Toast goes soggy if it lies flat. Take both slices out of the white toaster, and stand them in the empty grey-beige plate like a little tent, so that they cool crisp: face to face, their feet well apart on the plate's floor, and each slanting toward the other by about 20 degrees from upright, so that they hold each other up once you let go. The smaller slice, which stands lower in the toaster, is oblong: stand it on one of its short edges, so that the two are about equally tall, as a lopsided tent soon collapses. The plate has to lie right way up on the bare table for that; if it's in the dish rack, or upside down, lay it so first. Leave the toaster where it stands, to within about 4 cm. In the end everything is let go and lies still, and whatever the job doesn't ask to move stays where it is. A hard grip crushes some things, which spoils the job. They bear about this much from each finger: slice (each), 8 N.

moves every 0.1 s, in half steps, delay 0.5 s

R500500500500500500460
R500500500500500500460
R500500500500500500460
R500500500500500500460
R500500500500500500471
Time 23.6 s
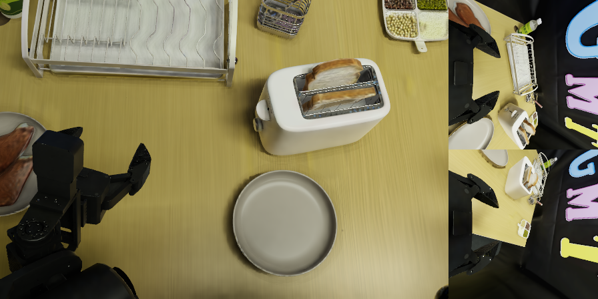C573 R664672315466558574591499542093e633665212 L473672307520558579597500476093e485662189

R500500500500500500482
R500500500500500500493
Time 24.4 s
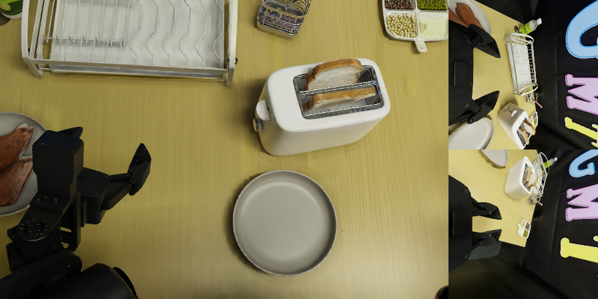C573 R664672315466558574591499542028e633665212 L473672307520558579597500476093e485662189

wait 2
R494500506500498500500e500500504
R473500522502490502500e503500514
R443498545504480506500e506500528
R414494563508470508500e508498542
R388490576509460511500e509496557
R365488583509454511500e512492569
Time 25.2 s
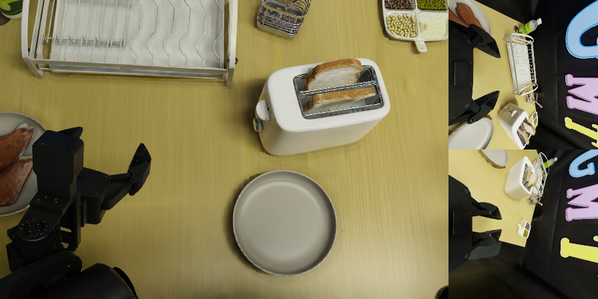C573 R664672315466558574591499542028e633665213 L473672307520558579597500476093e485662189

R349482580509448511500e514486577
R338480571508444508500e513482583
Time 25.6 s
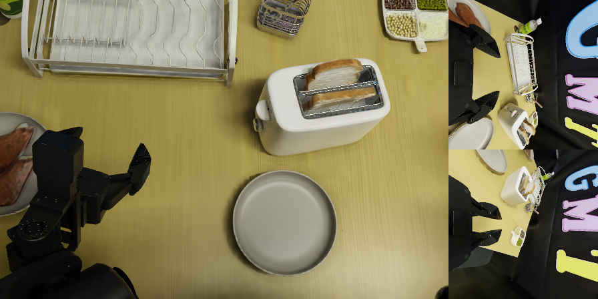C573 R648671327448552568580502560028e634664221 L473672307520558579597500476093e485662189

R346488527504442500500e515462587
R361496512502444498500e513456585
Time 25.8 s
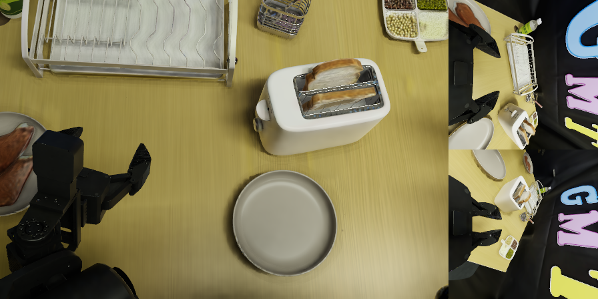C573 R636670333438549561571502570028e635663226 L473672307520558579597500476093e485662189

R384506501500448496500e514452579
R410514495498454494500e514448575
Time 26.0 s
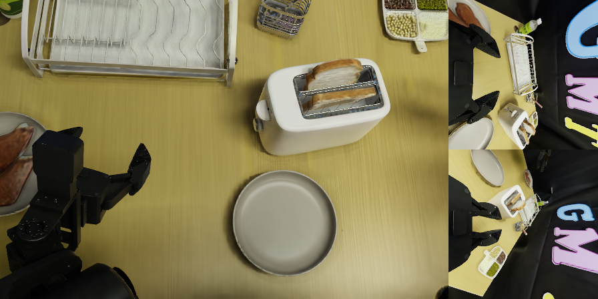C573 R619668340425545549555502583028e636661234 L473672307520558579597500476093e485662189

R438520493495462490500e514446567
R464526492493468488500e515444561
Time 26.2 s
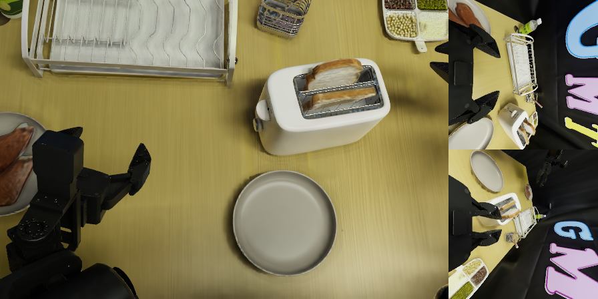C573 R602666344416543532536500593028e638658243 L473672307520558579597500476093e485662189

R486528497495474486500e515444553
R508530500495482486500e513446545
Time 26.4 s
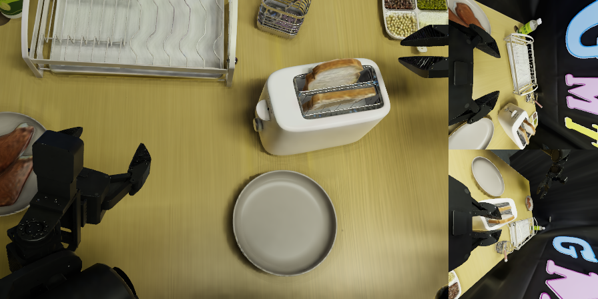C573 R586666344411543511512499599028e640652253 L473672307520558579597500476093e485662189

R524526505495488486500e514450537
R533524510495492488500e512454533
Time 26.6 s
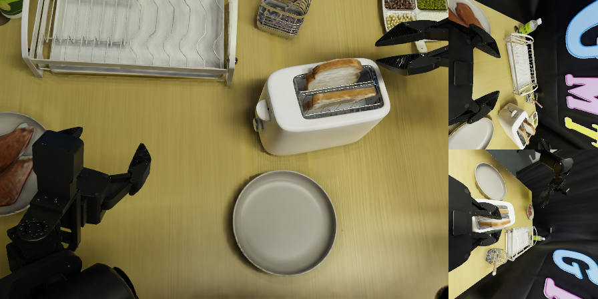C573 R578669344411546498498501600028e641647260 L473672307520558579597500476093e485662189

R537518512497494490500e509460527
R537514510499498490500e509468519
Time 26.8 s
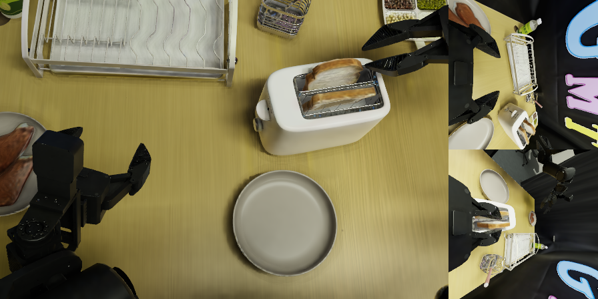C573 R576671343414550488488503599028e642641266 L473672307520558579597500476093e485662189

R530508508498500492500e509476513
R518504507e504484508
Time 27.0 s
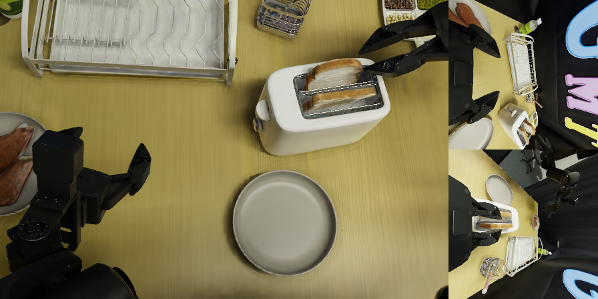C573 R577673343416552484484505599028e643638269 L473672307520558579597500476093e485662189

R508500504e500494504
hold
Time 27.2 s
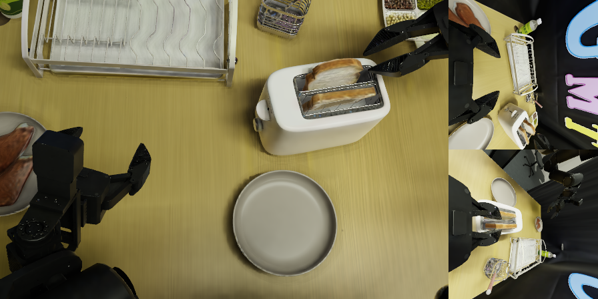C573 R582676344419556480481507598028e645632272 L473672307520558579597500476093e485662189

hold
hold
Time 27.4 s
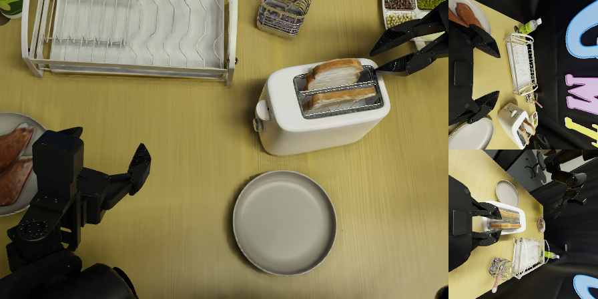C573 R585677345421558479481509598028e645630274 L473672307520558579597500476093e485662189

hold
R490506499
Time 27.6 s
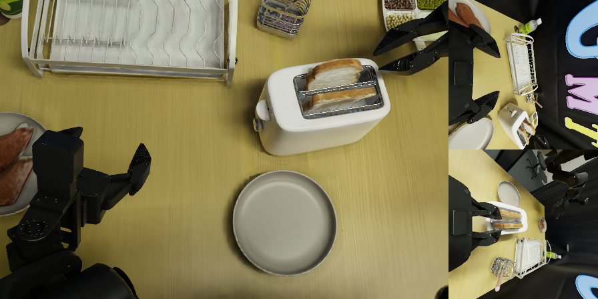C573 R586677345421558479481509598028e646629274 L473672307520558579597500476093e485662189

R478510499
R472512496
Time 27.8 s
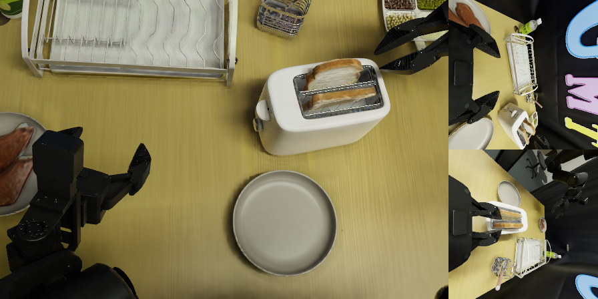C573 R586677345421558480481509598028e646629274 L473672307520558579597500476093e485662189

R474516495
R474520495
R480516495e502494502
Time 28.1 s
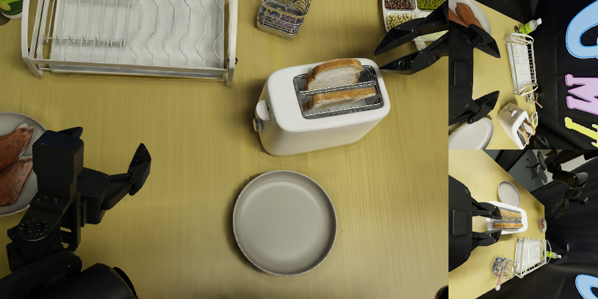C573 R586677345421558480481509598028e645629274 L473672307520558579597500476093e485662189

R482514493e504494502
R486516493
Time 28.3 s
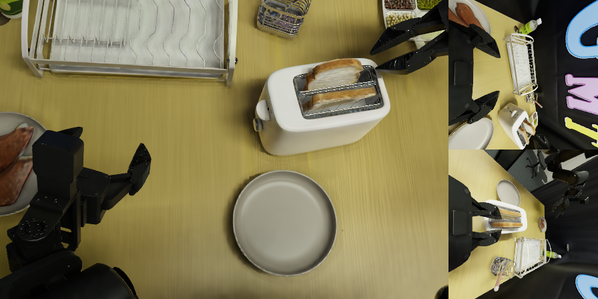C573 R583678345421558480481508598028e645630274 L473672307520558579597500476093e485662189

R486512495
R486512495
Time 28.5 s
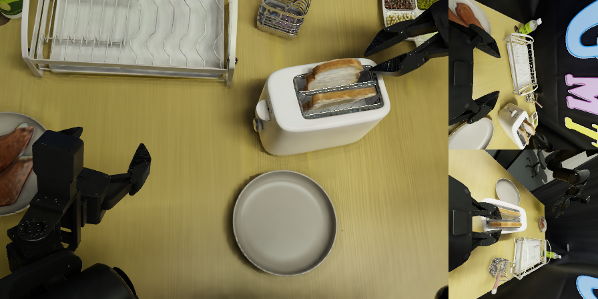C573 R581679345421558480481508598028e644630274 L473672307520558579597500476093e485662189

R484514495
R490510495500498500495
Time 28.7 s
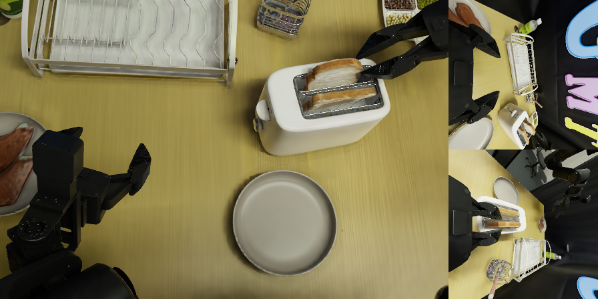C573 R579681344421558480481509598028e644630274 L473672307520558579597500476093e485662189

R496506496500498500495
R498502498500500500495
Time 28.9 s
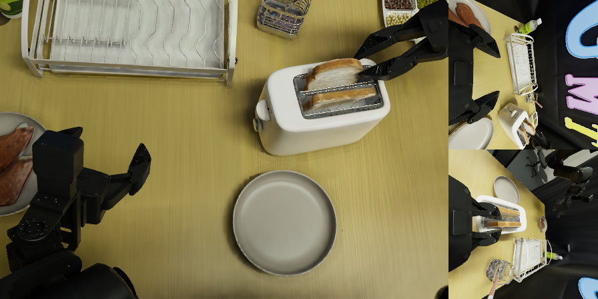C573 R577682344421558480481508598028e644630274 L473672307520558579597500476093e485662189

R498502500500500500495
R500502500500500500495
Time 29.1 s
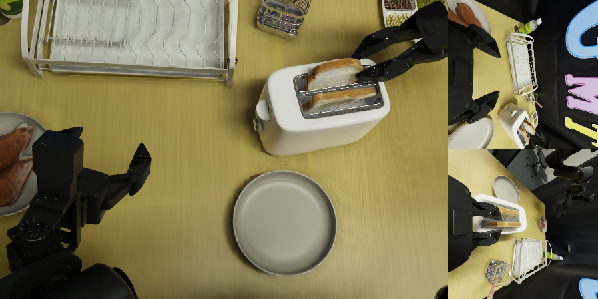C573 R576683344421558480481508598028e643631274 L473672307520558579597500476093e485662189

R500502500500500500495
R500500500500500500495
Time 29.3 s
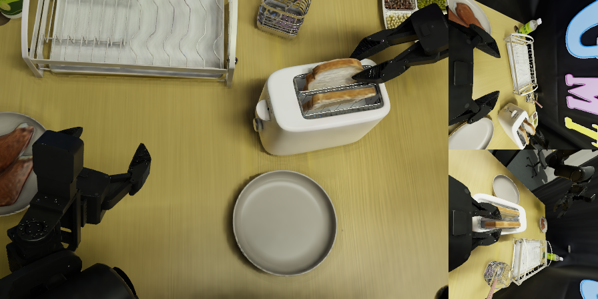C573 R575684343421558479480508598025e643631274 L473672307520558579597500476093e485662189

R500500500500500500495
R500500500500500500495
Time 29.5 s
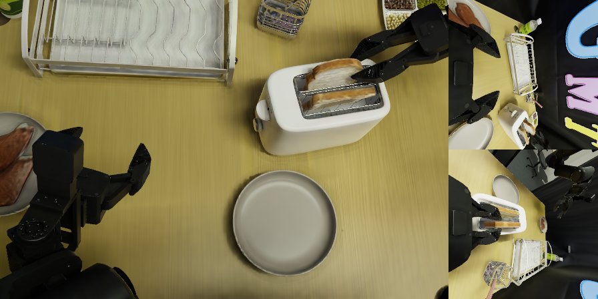C573 R575683343421558479480508598023e643631274 L473672307520558579597500476093e485662189

R500500500500500500495
R500500500500500500495
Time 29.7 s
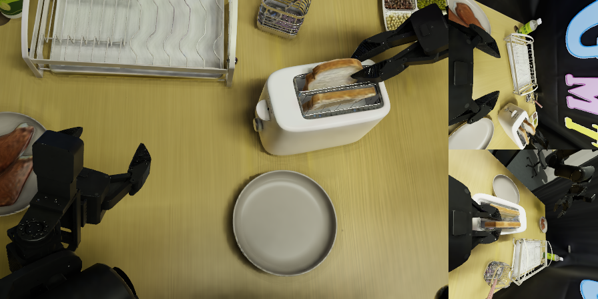C573 R575684343421558479480508598020e643631274 L473672307520558579597500476093e485662189

hold
hold
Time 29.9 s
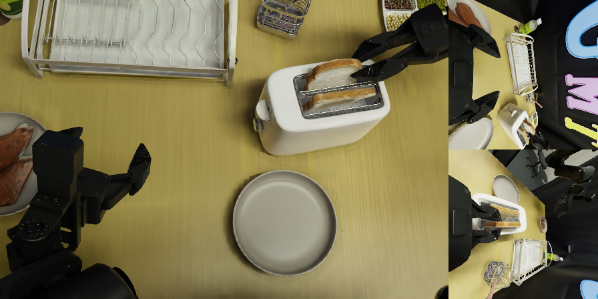C573 R575684343421558479480508598016e643631274 L473672307520558579597500476093e485662189

hold
hold
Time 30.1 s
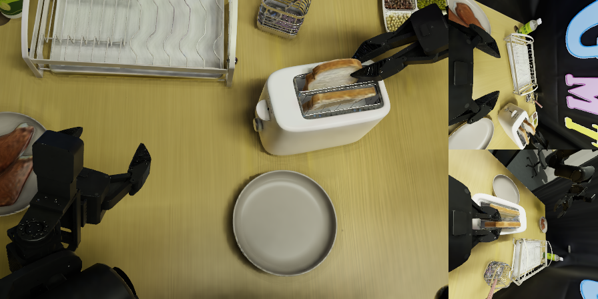C573 R575684343421558479480508598014e643631274 L473672307520558579597500476093e485662189

hold
hold
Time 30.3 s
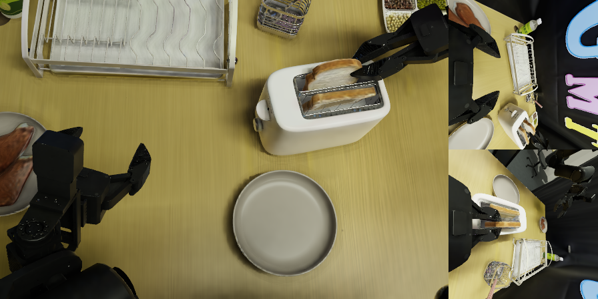C573 R575684343421558479480508598012e643631274 L473672307520558579597500476093e485662189

hold
hold
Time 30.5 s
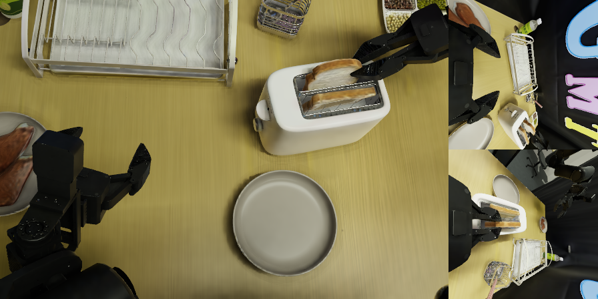C573 R575684343421558479480508598012e643631274 L473672307520558579597500476093e485662189

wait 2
R500488500
R500476500
R500476500
R502472502e518482503
R502468502e520478503
R504470502
R500470502
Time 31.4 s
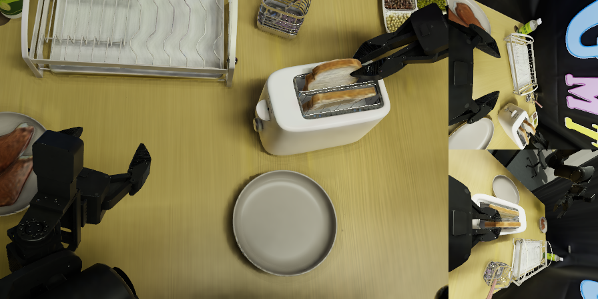C573 R575683343422558479480509598012e643631274 L473672307520558579597500476093e485662189

R500478502
R502476502
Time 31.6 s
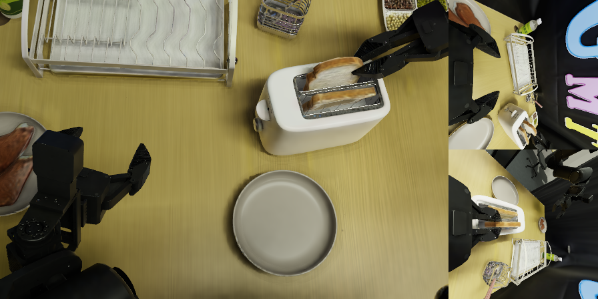C573 R575680343421558479480509598012e645630274 L473672307520558579597500476093e485662189

R502472502
R502466502
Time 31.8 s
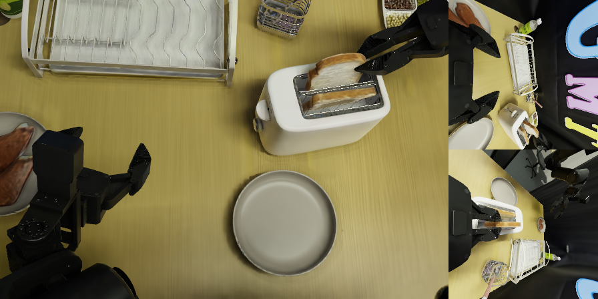C573 R575676343421558479480509598012e647628274 L473672307520558579597500476093e485662189

R502464502
R502474502
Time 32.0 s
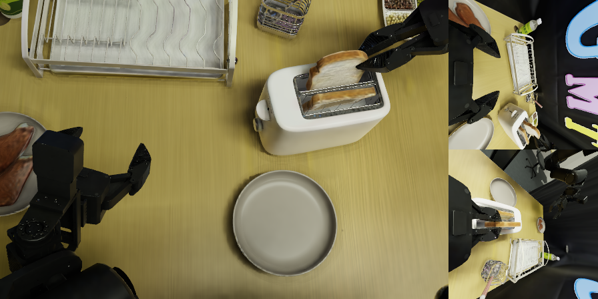C573 R575675343422558479480509598012e647627274 L473672307520558579597500476093e485662189

R502476502e512480503
R502472502e514478505
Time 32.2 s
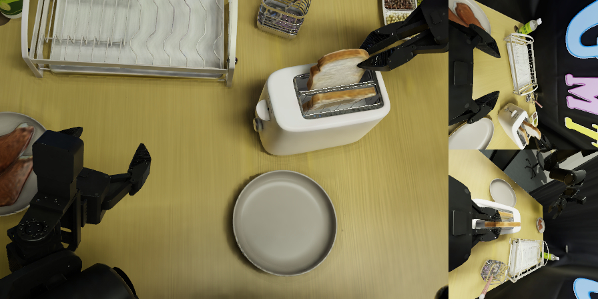C573 R575673343422558479480509598012e648627274 L473672307520558579597500476093e485662189

R504470502
R500468502
